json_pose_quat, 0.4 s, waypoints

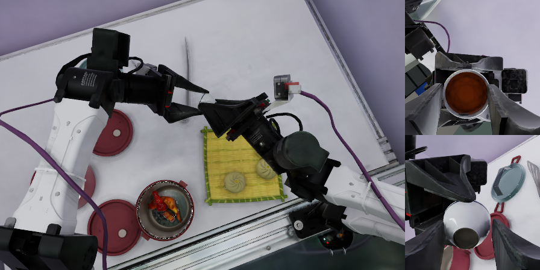R 325 -81 250, 93 36 6, 27 -57 -78, 41. L 344 -61 243, -18 -84 -52, 66 -49 57, 42. Camera 156 -4 755, 22 -8 -97, -34 -94 0
{"right": {"position": [0.325, -0.081, 0.250], "rotation": [0.430, -0.662, 0.178, -0.588], "gripper": 0.041}, "left": {"position": [0.344, -0.061, 0.243], "rotation": [0.424, 0.828, 0.272, -0.247], "gripper": 0.042}}

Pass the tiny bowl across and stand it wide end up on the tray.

{"right": {"gripper": 0.058}, "left": {"position": [0.344, -0.062, 0.243], "gripper": 0.029}}
